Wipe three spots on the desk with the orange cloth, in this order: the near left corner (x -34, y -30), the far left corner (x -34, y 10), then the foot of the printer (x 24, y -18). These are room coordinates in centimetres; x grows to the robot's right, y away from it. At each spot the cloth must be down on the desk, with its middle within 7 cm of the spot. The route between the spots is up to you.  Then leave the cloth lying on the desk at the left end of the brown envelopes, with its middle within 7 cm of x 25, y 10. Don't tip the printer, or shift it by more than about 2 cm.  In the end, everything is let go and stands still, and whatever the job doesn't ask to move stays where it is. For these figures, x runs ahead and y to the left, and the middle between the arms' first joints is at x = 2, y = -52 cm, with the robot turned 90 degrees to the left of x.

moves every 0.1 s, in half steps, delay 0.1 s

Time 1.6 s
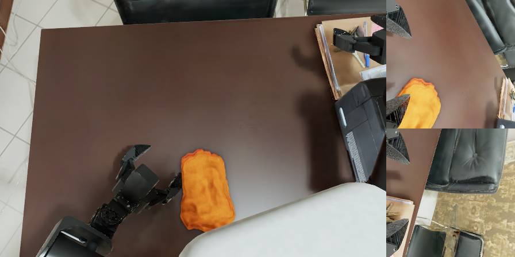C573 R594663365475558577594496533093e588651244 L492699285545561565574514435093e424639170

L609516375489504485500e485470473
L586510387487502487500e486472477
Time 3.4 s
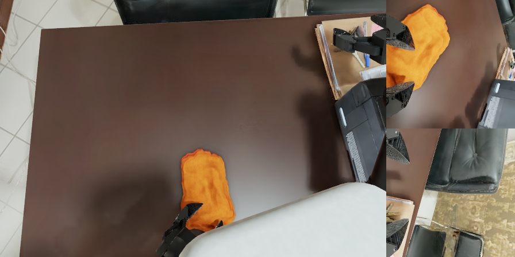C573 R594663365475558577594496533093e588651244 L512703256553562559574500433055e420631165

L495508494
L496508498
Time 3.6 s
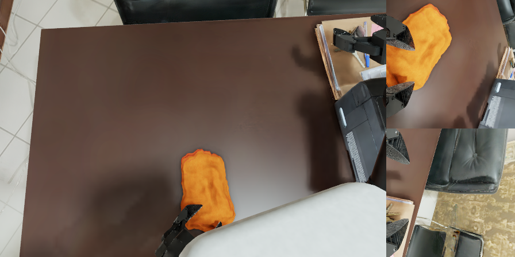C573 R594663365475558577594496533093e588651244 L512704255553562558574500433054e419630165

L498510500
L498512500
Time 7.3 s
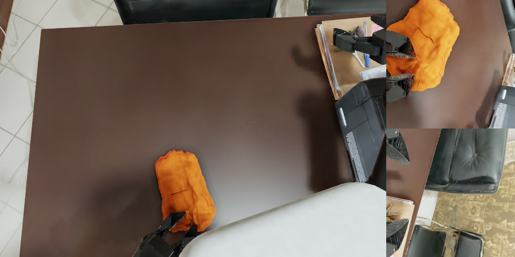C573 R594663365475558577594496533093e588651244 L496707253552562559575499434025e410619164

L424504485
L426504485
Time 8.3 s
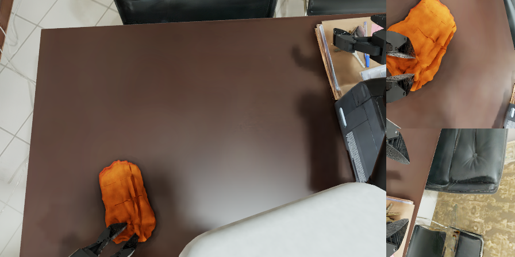C573 R594663365475558577594496533093e588651244 L460707247548564560578499437025e400597164

L422502485
L422502485498496502490
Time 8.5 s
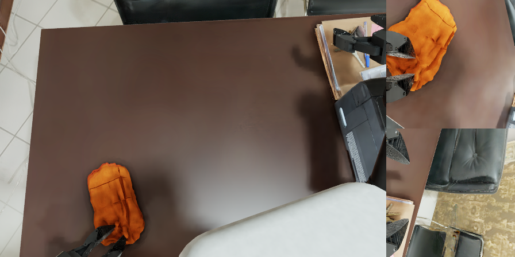C573 R594663365475558577594496533093e588651244 L453707245548564560579499438025e400594163

L422504485
L425502489500496502490
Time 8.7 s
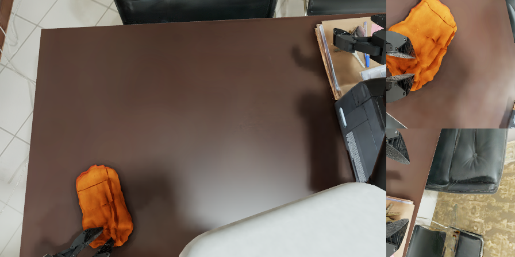C573 R594663365475558577594496533093e588651244 L445707244547564560579499439025e401593162

L427502491498496502490
L430502505498496502490
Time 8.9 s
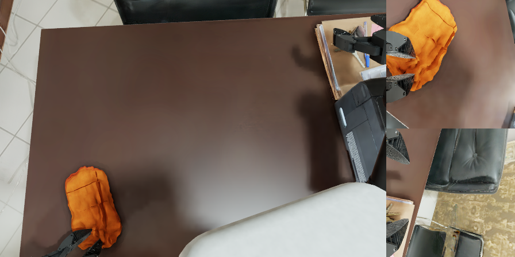C573 R594663365475558577594496533093e588651244 L438707243546565561580499440025e401592162

L433502518
L447502539500496502490
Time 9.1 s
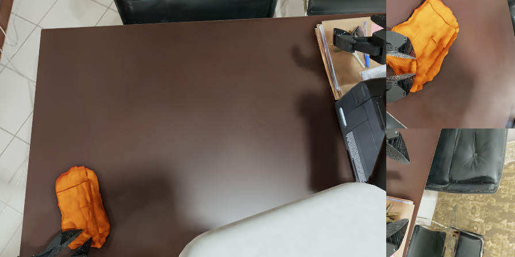C573 R594663365475558577594496533093e588651244 L432707244546565560581498441025e400592163

L459500556
L478500568500498502490
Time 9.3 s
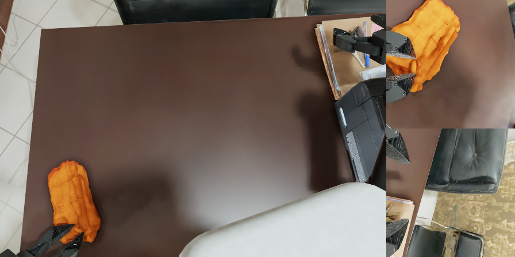C573 R594663365475558577594496533093e588651244 L428707250544566561582499442025e399593165

L489500575502496502490
L497498577
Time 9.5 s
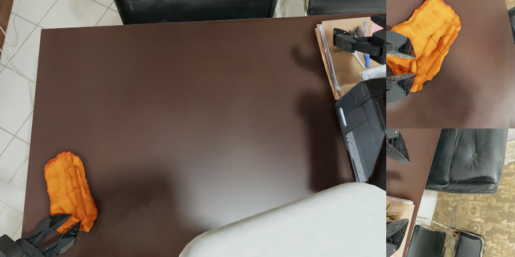C573 R594663365475558577594496533093e588651244 L426707257543566562582499443025e398595168

L503498574
L503498576500498500490
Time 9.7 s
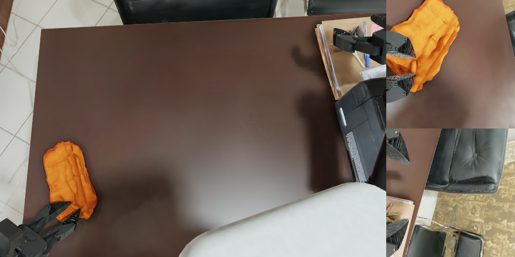C573 R594663365475558577594496533093e588651244 L426707264542566562583500444025e396597172

L503498574
L505498574500498500490
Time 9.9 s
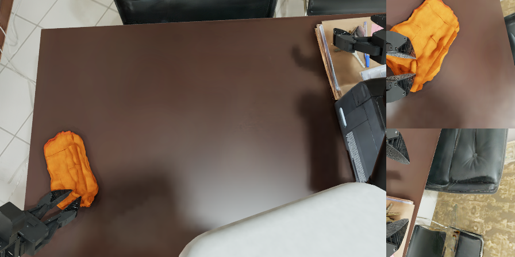C573 R594663365475558577594496533093e588651244 L426707270542566563583499445025e394598175

L503498576502496500490
L503498574
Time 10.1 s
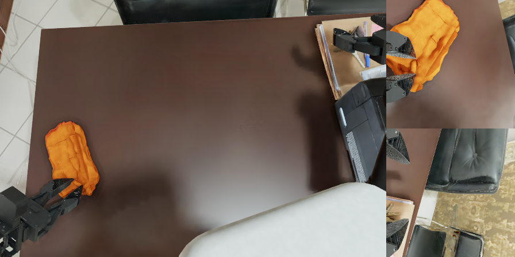C573 R594663365475558577594496533093e588651244 L426707279541566563585499447025e392600181

L503500572500498500490
L501500576
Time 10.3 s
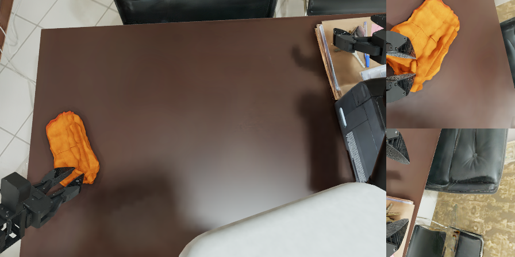C573 R594663365475558577594496533093e588651244 L426707286540566564585499448025e391601187

L501500574502498502490
L501500574
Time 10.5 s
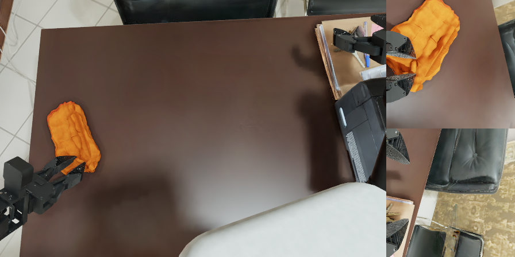C573 R594663365475558577594496533093e588651244 L426707294539566564586500448025e390603193

L503500572500498500490
L499500574
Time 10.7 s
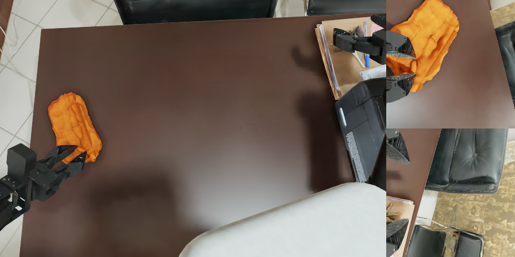C573 R594663365475558577594496533093e588651244 L426707301539566564586500449025e390606197

L501498576502496500490
L501498578
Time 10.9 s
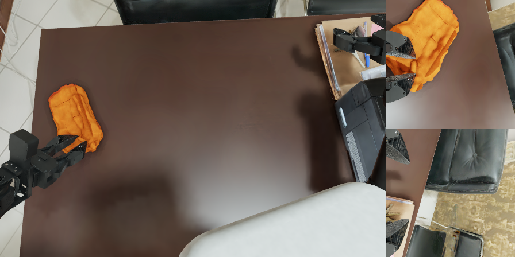C573 R594663365475558577594496533093e588651244 L426707306538566565586500449025e391609199

L503498576502496500490
L501498576500494500490
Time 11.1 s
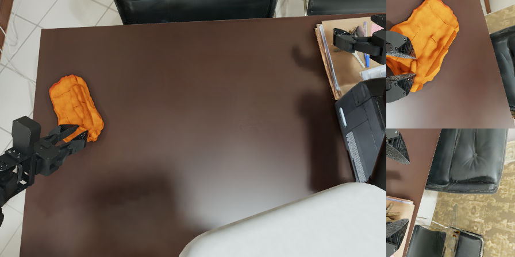C573 R594663365475558577594496533093e588651244 L425707316537566565587500451025e394616202

L503498578
L503498576502496498490
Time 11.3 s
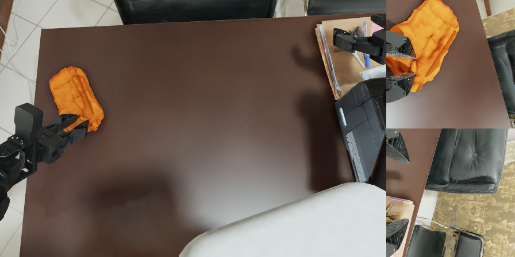C573 R594663365475558577594496533093e588651244 L425707323536567565588500452025e396621206

L503500572
L504500562
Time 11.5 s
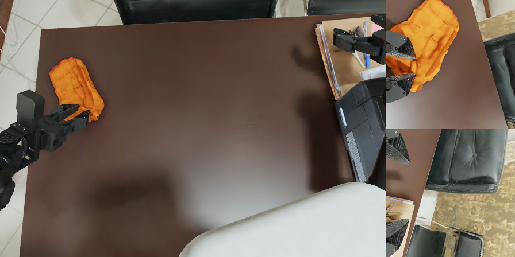C573 R594663365475558577594496533093e588651244 L425707328536566566588500453025e398624209

L503500550500498500490
L504500540
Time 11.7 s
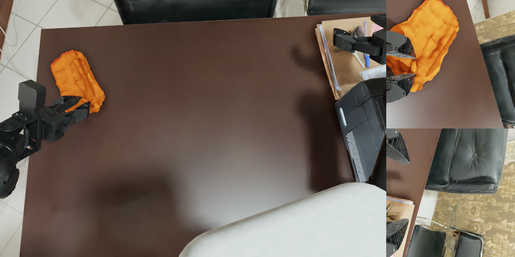C573 R594663365475558577594496533093e588651244 L425707335535566567589499454025e401627214

L505500532
L504500524502498500490
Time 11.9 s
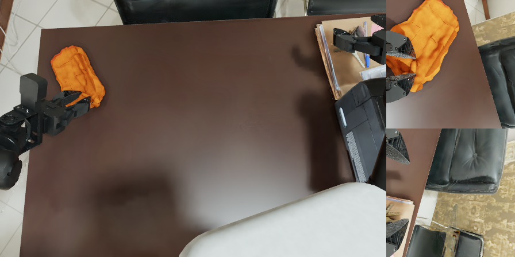C573 R594663365475558577594496533093e588651244 L425707338535566567589499454025e402629216

L504500520
L504502516
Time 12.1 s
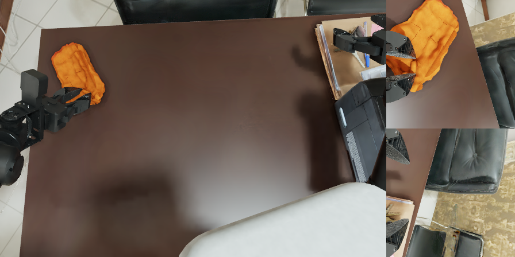C573 R594663365475558577594496533093e588651244 L425707340534566567589500455025e403629218

L501500514
L503500512
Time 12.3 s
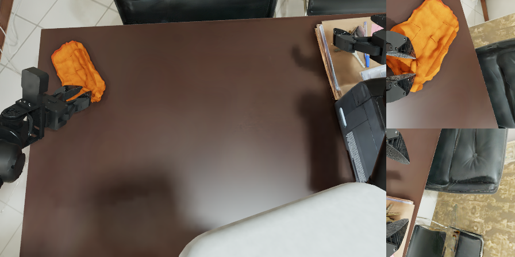C573 R594663365475558577594496533093e588651244 L425707341534565567589500455025e403630219

L503500512
L503502512
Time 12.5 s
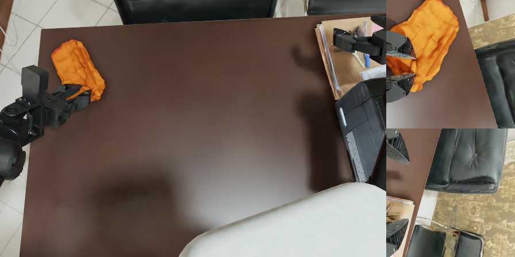C573 R594663365475558577594496533093e588651244 L425707342534565567589500455025e404630220

L503502512
L503500508
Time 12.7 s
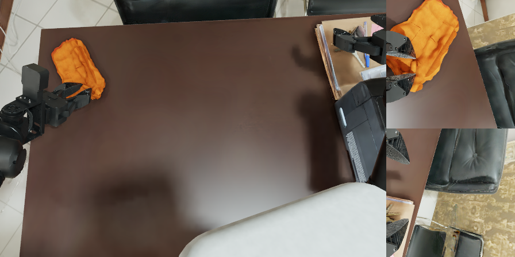C573 R594663365475558577594496533093e588651244 L425707343534565567589500455025e404630221

L504500504
L504502502
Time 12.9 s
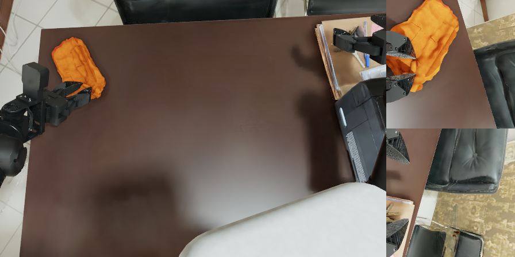C573 R594663365475558577594496533093e588651244 L425707344534565567589500455025e404631221

L504502502
hold
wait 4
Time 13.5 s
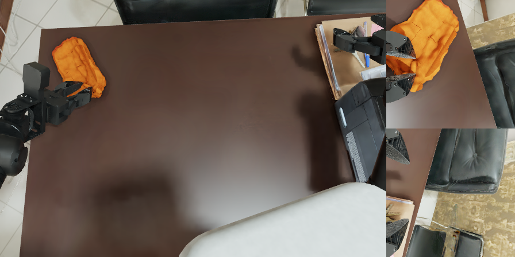C573 R594663365475558577594496533093e588651244 L426707344534565567589500455025e405631221

L515500493
L529500485498502502490
L552500475498506500490
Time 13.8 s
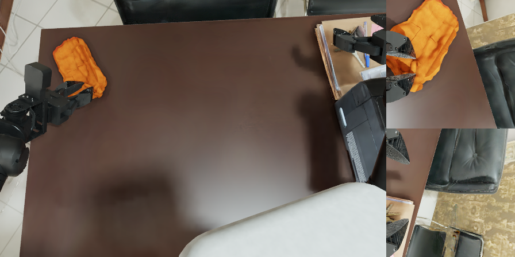C573 R594663365475558577594496533093e588651244 L428707343534566567589500454025e404631220

L561500468498508500490
L569502465498508500490
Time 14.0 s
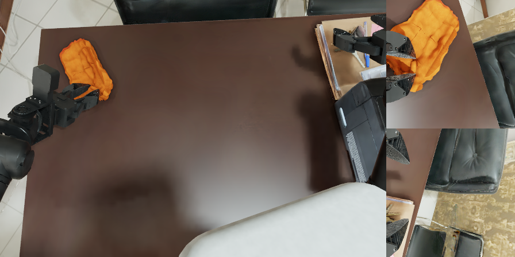C573 R594663365475558577594496533093e588651244 L434707340536566566588500452025e404631219

L567502465498506500490
L571502465498506500490
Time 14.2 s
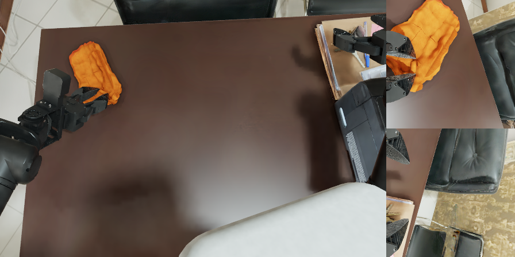C573 R594663365475558577594496533093e588651244 L440707337537566565587500451025e404632217

L571502465498508500490
L573502465498508500490
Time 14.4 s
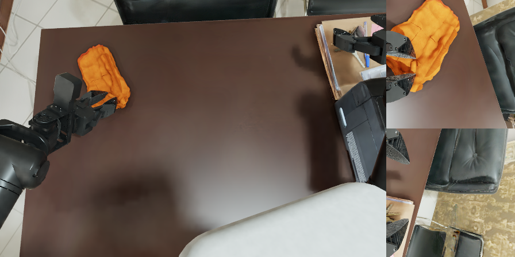C573 R594663365475558577594496533093e588651244 L447707334538567564586501449025e405632216

L571502463498508500490
L573502463498508498490
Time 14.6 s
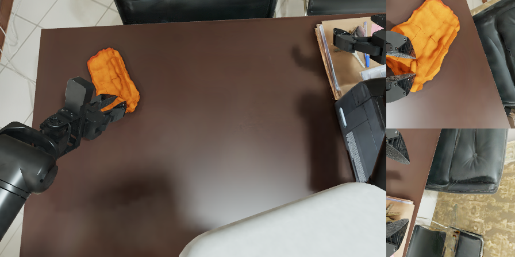C573 R594663365475558577594496533093e588651244 L454707331539567563585501447025e405633215

L571502465498508500490
L573502465498508500490
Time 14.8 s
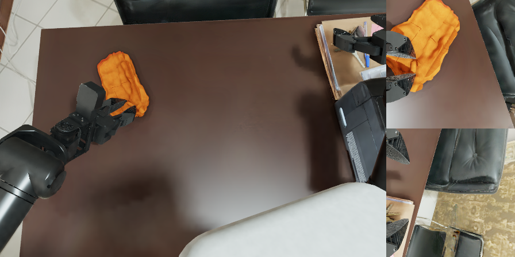C573 R594663365475558577594496533093e588651244 L460707328540568562583501445025e406634214

L573502463498508500490
L571502463498508500490
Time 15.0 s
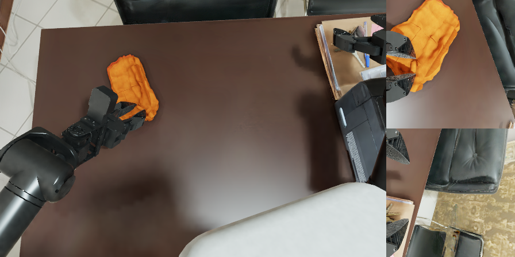C573 R594663365475558577594496533093e588651244 L467707325542568560582501443025e407635214

L571502463498508500490
L571502465498506500490
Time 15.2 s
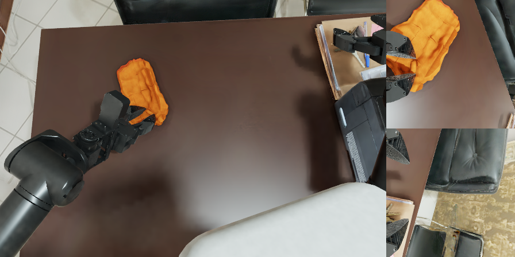C573 R594663365475558577594496533093e588651244 L474707322543568559580501441025e408637214

L573502463498506500490
L573502463498508500490
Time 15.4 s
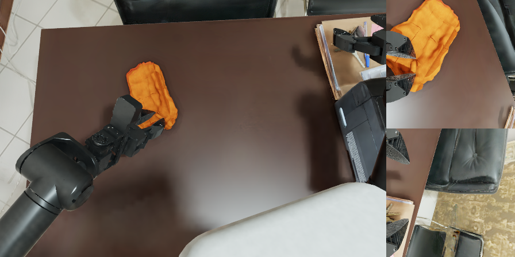C573 R594663365475558577594496533093e588651244 L481707319543569558580501439025e410639214

L571502463496508498490
L571502463496508500490
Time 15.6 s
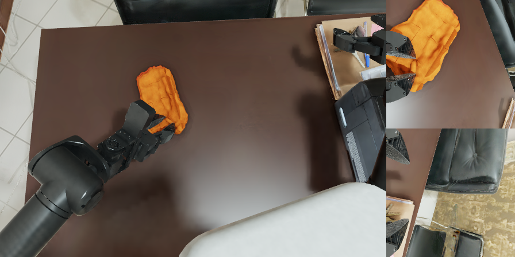C573 R594663365475558577594496533093e588651244 L487707316545569556578501437025e412641214

L571500465498508500490
L573500463498508500490
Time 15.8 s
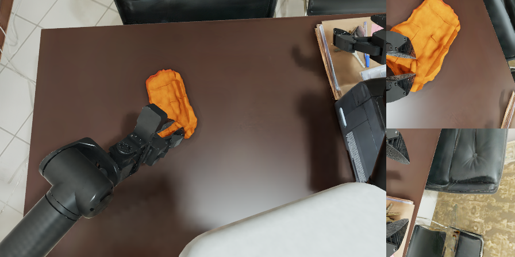C573 R594663365475558577594496533093e588651244 L494707313546570555576500435025e415642214

L571500465498508500490
L573500465498508500490
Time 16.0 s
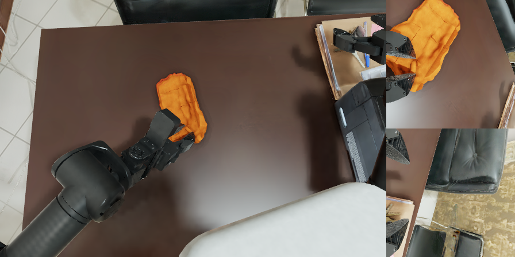C573 R594663365475558577594496533093e588651244 L499707310547570554575500434025e417644215

L569500465498508500490
L571500465498508500490
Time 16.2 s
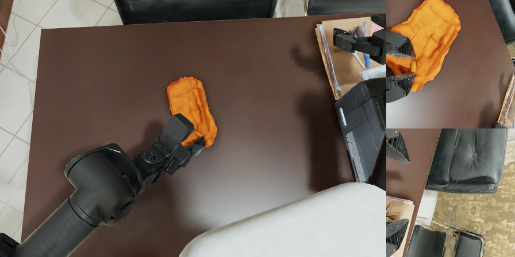C573 R594663365475558577594496533093e588651244 L506707307548570552574500432025e420646215

L569500465498508500490
L571500465498508500490
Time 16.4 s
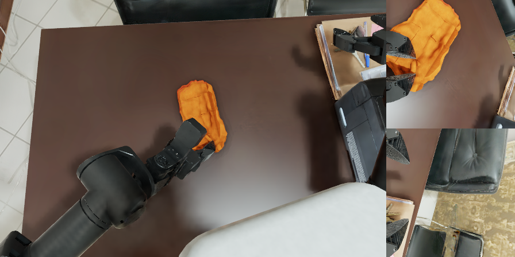C573 R594663365475558577594496533093e588651244 L514707303549571550571500430025e424649216

L569500465498506500490
L571500465498508500490
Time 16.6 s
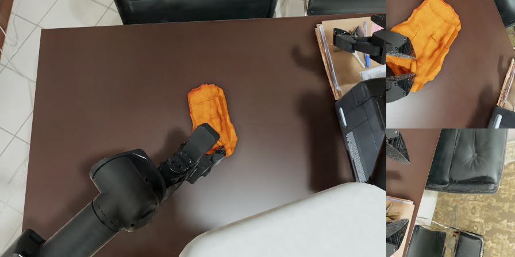C573 R594663365475558577594496533093e588651244 L521707300550571549570500429025e428651217

L571500465498508500490
L569500467498508500490
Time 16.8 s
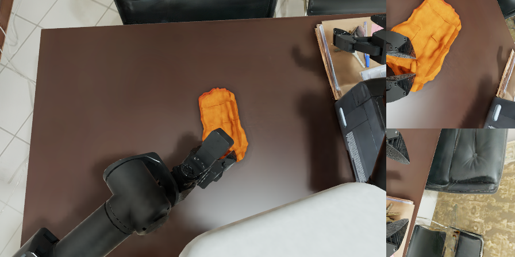C573 R594663365475558577594496533093e588651244 L528707297551572548568500427025e432652217

L569502465498506500490
L565502468500506502490
